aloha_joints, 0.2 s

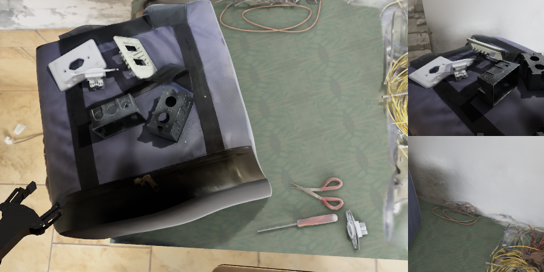R joints -25 80 -21 -102 -71 -101 141, 245 -418 474, 77 32 -56, 39 -92 1, 62. L joints 24 -78 20 101 70 105 -142, 238 418 473, 75 -31 -58, -38 -92 0, 62. Camera 156 0 1202, 25 17 -95, 4 -99 -16
[0.411, -1.358, 0.341, 1.759, 1.227, 1.829, -2.475, 1.00, -0.440, 1.392, -0.364, -1.773, -1.231, -1.764, 2.466, 1.00]

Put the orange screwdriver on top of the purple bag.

[0.411, -1.358, 0.341, 1.759, 1.227, 1.829, -2.475, 1.00, -0.436, 1.400, -0.375, -1.775, -1.235, -1.766, 2.445, 0.81]
